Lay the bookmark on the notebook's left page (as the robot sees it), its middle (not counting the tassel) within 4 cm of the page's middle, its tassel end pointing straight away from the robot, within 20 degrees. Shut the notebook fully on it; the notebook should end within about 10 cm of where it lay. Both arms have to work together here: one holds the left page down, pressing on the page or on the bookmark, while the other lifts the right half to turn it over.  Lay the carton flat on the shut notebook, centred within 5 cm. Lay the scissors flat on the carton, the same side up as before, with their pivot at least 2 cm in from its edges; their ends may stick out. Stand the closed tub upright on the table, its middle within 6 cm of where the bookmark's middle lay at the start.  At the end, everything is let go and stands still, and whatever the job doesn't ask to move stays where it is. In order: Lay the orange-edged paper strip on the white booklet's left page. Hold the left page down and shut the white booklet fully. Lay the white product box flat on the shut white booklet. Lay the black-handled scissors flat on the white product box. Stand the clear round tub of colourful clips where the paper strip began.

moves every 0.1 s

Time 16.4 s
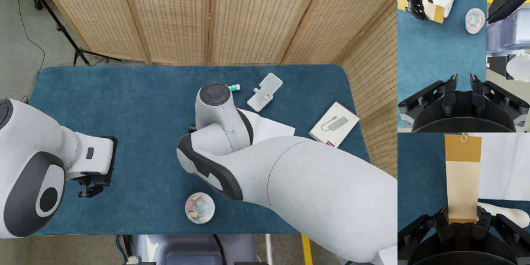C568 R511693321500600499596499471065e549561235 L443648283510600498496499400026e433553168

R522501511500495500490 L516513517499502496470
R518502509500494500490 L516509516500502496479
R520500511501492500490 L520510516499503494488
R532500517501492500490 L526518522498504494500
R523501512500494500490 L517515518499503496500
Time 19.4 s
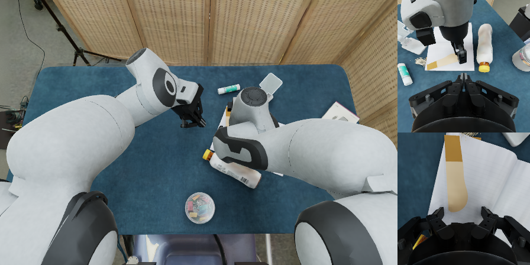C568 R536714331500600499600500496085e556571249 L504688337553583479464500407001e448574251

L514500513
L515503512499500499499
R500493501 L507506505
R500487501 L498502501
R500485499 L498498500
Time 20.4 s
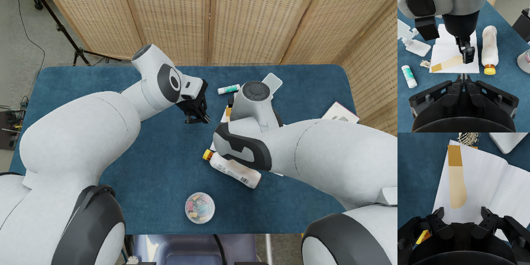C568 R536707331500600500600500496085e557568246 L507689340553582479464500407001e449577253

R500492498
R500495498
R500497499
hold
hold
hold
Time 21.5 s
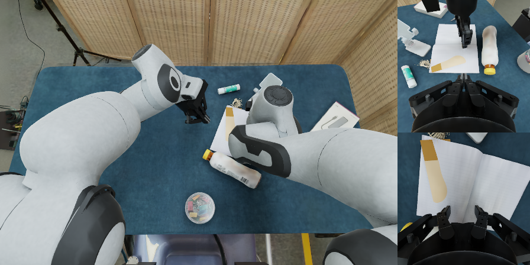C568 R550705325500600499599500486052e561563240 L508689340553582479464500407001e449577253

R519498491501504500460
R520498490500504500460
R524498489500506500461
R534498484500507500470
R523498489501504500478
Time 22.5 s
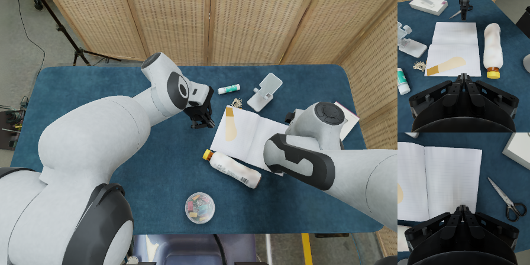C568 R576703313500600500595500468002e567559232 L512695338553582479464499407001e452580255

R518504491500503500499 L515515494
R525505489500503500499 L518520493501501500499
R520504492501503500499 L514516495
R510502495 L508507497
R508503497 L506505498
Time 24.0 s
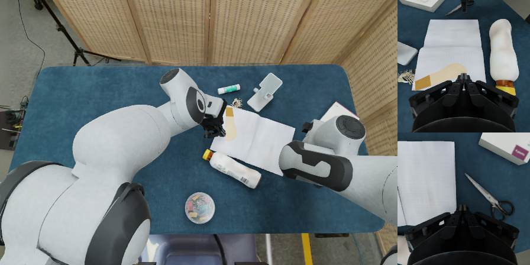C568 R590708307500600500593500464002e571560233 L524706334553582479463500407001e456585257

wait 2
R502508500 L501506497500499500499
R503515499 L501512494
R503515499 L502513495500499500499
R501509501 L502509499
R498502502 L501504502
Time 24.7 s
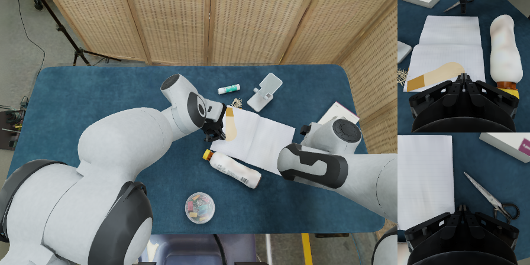C568 R591713307500600500593500464002e573562237 L524710332553582479464499407001e457586258

R496502502 L500505502
R492502503 L501509501
R491501505 L501511501
R490501505 L501508501
R491501504 L501508501
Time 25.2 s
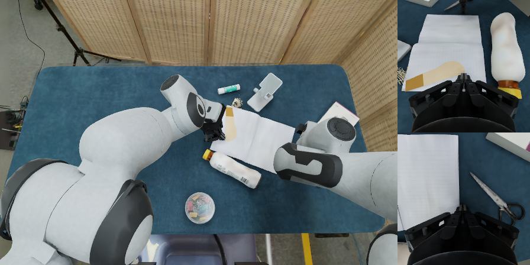C568 R588713308500600500593500464002e572563237 L524711332553582479464499407001e457587258

R491497504 L502508501
R491493504 L502508500
R500500500 L500500500
R500500500 L500500500
R499502500
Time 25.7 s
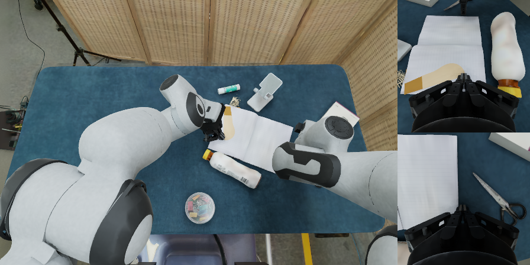C568 R586713309500600500593500464002e571562237 L523711332553582479464500407001e457587258

R497499502
hold
hold
hold
R501501499 L500502500
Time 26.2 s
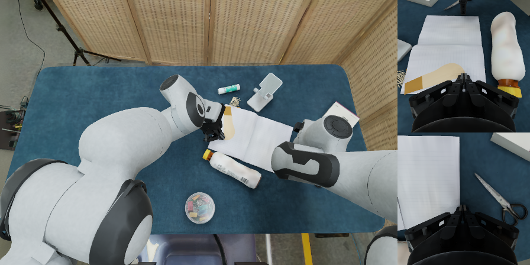C568 R586712309500600500593500464002e571562237 L523711332553582479464500407001e457587258

R502501499 L500503500
R501502499 L500504500
R501503500 L500506500
R500502500 L500506500
L500505500
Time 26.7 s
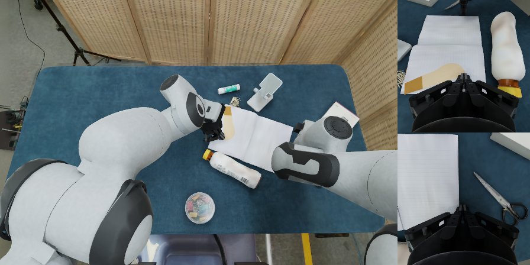C568 R586713309500600500593500464002e571563238 L523711332553582479464500407001e457587258

L500505500
L500505500
L500505500
L500505500
L500505500
L500505500
L500507500
L500508500
R499501501 L500510500
R497501502 L500511500
R494501503 L500511500
R490501504 L500511500
R490497504 L500511500
R490493504 L500510500
R490491504 L500511499
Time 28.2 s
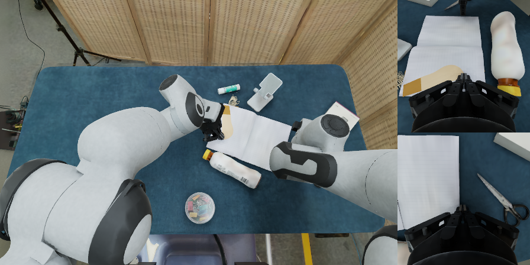C568 R584712310500600500593500464002e570562237 L523711333553582479464500407001e456587258

R500500500 L500500500
R500500500 L500500500
hold
R498496502
R499498499
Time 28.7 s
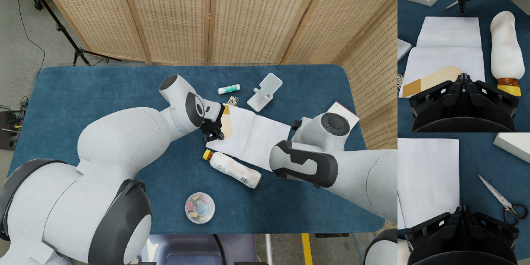C568 R584711311500600500593500464002e570562237 L523711333553582479464500407001e456587258

R499500499
hold
R502501499 L497499501
R504501498 L494497502
R504504498 L489498505
R502505499 L489499506
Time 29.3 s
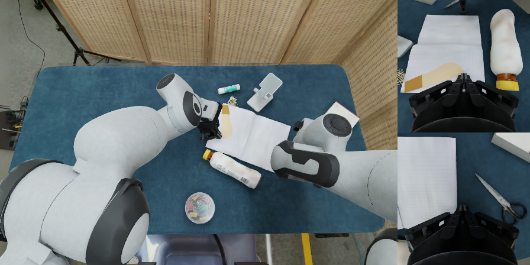C568 R585712310500600500593500464002e571562237 L520711334553582480464500407001e455586258

R500505500 L493499504
R498503501 L499501502
R497502502 L502504501
R496501503 L502505501
R496501503 L501506502
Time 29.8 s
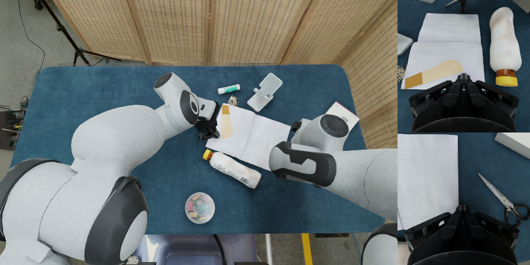C568 R584713310500600500593500464002e570563238 L518711334553582479464499407001e455586259

R496500502 L501506502
R495501502 L501506502
R494501502 L501506502
R492501503 L501506502
R492501503 L501506502
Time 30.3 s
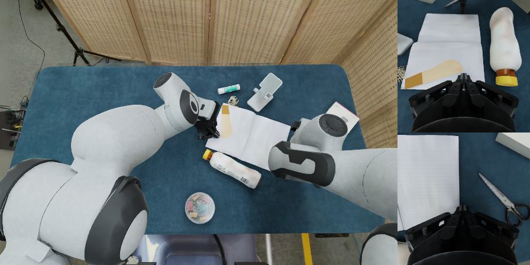C568 R583713311500600500593500464002e570563238 L518711334553582479464500407001e455587259

R493501503 L501506501
R494501502 L502506501
R494500502 L502506500
R494500502 L502506500
R494500502 L502506500
R494500502 L502506500
R494500502 L502506500
R494499502 L502506500
R493497503 L502507500
R493495503 L502507500
R493493502 L502507500
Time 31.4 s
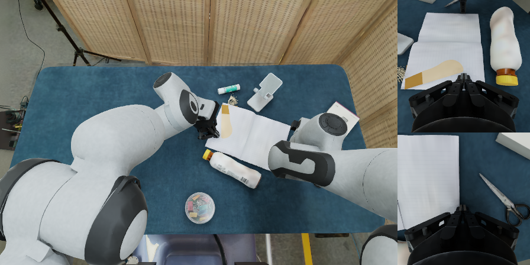C568 R583712311500600500593500464002e570563238 L518711334553582479464500407001e455587259

R493493502 L502507500
R493494502 L502507500
R492492503 L502507500
R492491503 L502507500
R492488503 L502507500
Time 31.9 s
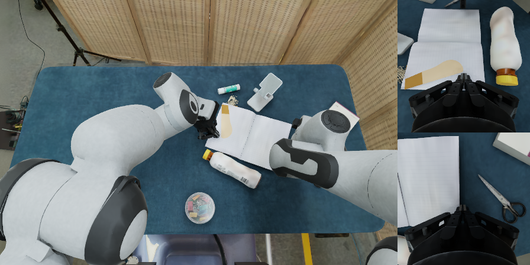C568 R583708311500600500593500464002e569560235 L518711334553582479464500407001e455587259

R491487503 L502507500
R490486503 L502507500
R489485503 L502507500
R488483504 L502507500
R487482504 L502507500
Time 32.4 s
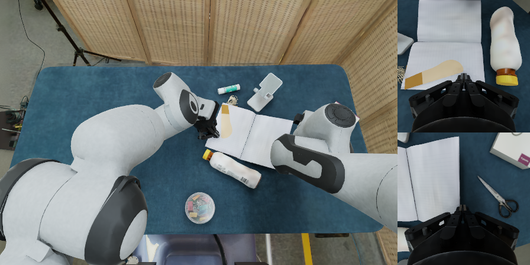C568 R581700312501600500593499464002e567557229 L518711335553582479464500407001e455587259

R484481505 L502507500
R483481506 L502507500
R482482506 L502507500
R481483506 L502507500
R480485507 L502507500
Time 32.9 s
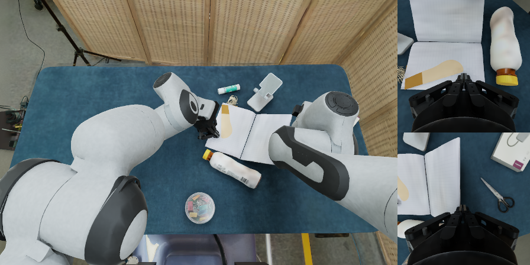C568 R577690314501600500593499464002e565554223 L518711335553582479464500407001e455587259

R479485507 L502507500
R477487508 L502506500
R477488508 L502507500
R476491507 L502507500
R476492507 L502507500
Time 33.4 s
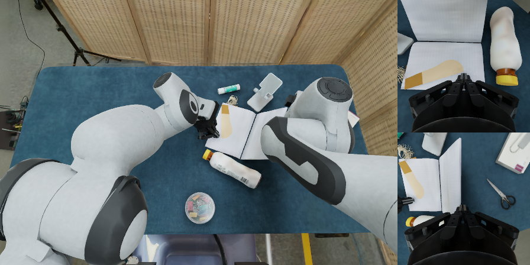C568 R568681317501600500593499464002e562553219 L518711335553582479464500407001e455587259

R475493508 L502507500
R475495507 L502506500
R475497507 L502507500
R476499507 L502507500
R476501506 L502507500
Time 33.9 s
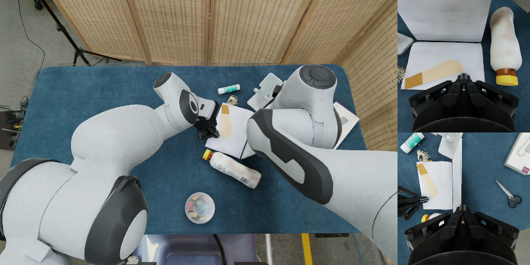C568 R557676322500600501593500464002e560553219 L518711335553582479464500407001e455587259

R477502506 L502507500
R477504506 L502506500
R477505505 L502506500
R482506503 L510493500498500496499
R486507501 L517480499497500492499
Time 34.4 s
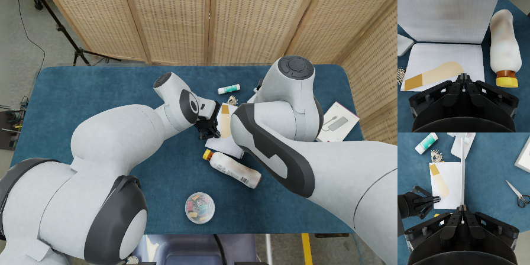C568 R546675326500600501593501464002e558554222 L520710334556580478464499407001e454586259

R493507499 L515481500497501493499
R494507498 L509476499498500493499
R494507499 L511472495497500492499
R491508500 L515464494496500490499
R494507498 L508477497498500494499
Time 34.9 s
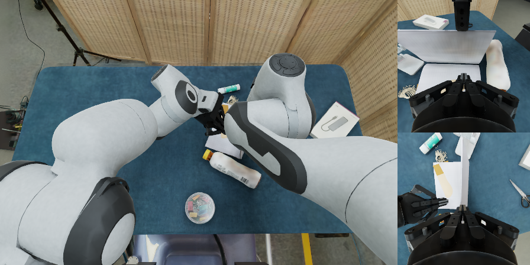C568 R542675328499600501593501464002e558555224 L527696333566571474464499407001e451583257

R495508498 L508481498498500494499
R493508499 L512475495497500492499
R493508499 L511475497497500493499
R498502497 L502488500
R505495494
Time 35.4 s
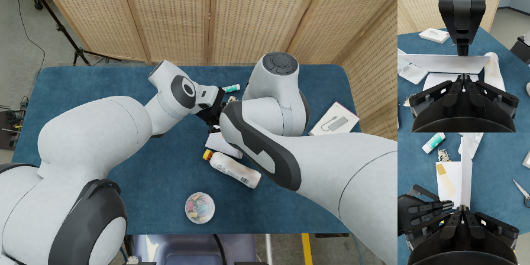C568 R540675328500600501593501464002e557555225 L530688331571565472464499407001e449581256

R506486494
R506478497 L502498502
R514476493 L491504506502500502499
R524479489 L480511509503500506499
R519488491 L482510507502501505499
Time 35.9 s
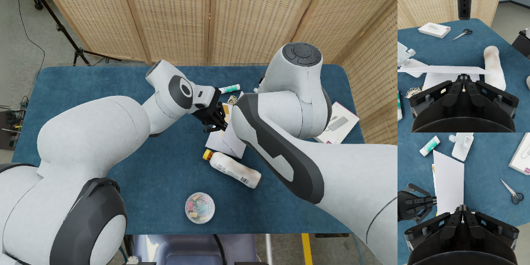C568 R548665325500600500593500464002e558552217 L525691333568569474464500407001e449581257

R512491494 L484513506501501505499
R509492495 L481519508502500507499
R511492495 L482517508502500506499
R506495497 L485517506502500505499
R498501499 L484521507503500507499
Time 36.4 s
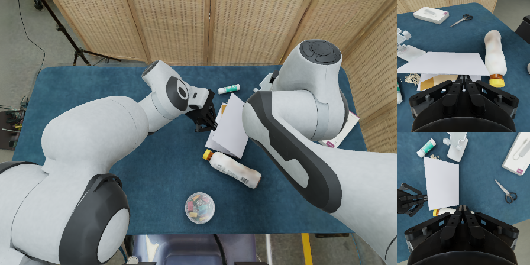C568 R552662323500600500593500464002e558551213 L516699337560576476464500407001e449583258

R498502500 L480527508504500509499
L482525507503501508499
L482514508502500504499
L479508510
L480493509
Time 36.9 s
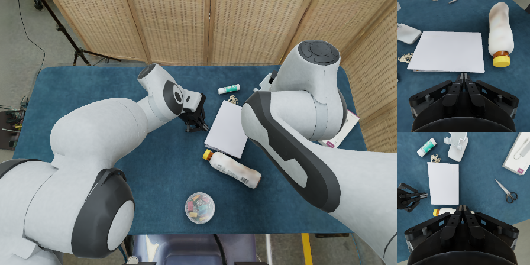C568 R552662323500600500593500464002e558551214 L505708341554582480465500406001e449586260

L488484505
L495480502
L497489500
L496494499
L497492500
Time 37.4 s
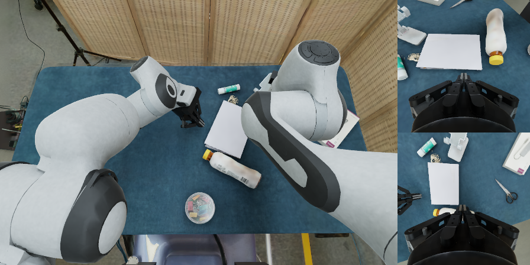C568 R552662323500600500593500464002e558551214 L503702342554582480464500407001e447583259

L498489500
L497490500
L498494499
L498494499
L498492499
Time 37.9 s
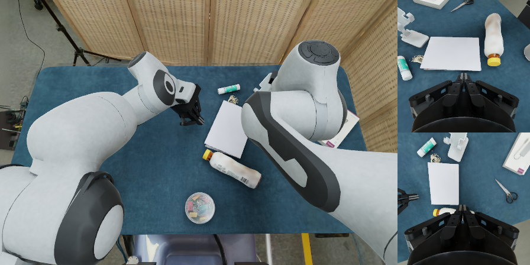C568 R552662323500600500593500464002e558551214 L502697343554582480464500407001e447582257

L498493499
L498497499
hold
hold
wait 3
R512504501500496500540
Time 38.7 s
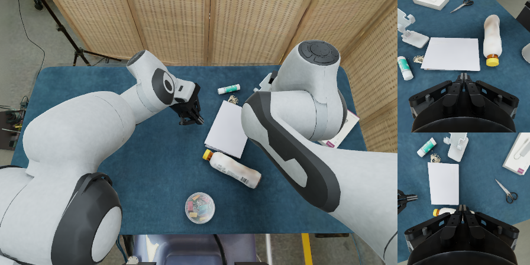C568 R552662323500600500594500465003e559551214 L502696342554582479464500407001e446581257

R524509502501492500540
R534514502502490500540
R533514502503489500540
R530512502503489501540
R531512502502489501532 L508498502501499500499
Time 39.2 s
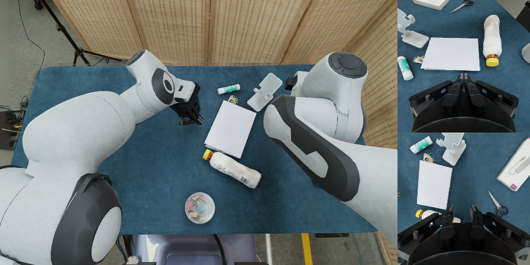C568 R569669324499600504599502483041e561552216 L502696342554582480464500407001e447581256

R532513502502489501524 L516496503503498500499
R531514502503489501515 L522494504505497500499
R517508501502493501508 L513497501503498500499
R518507501501493500500 L516496502504496500499
R522508503502490500500 L524493505506495500499
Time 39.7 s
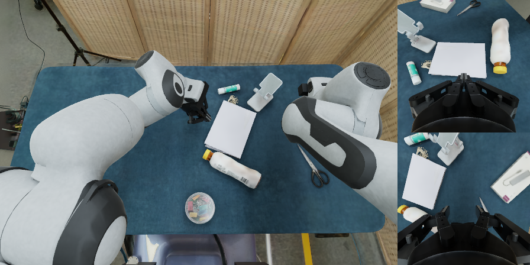C568 R580674325497600507600503499060e564553219 L509694344554583486468505405001e449579255

R535514503502489501500 L536490505508494500499
R522510501501494501500 L522495501504496500499
R517507503502494500500 L516497504504496500499
R520507503503490500500 L521495506506495500499
R534513501502489501500 L537491506508494500499
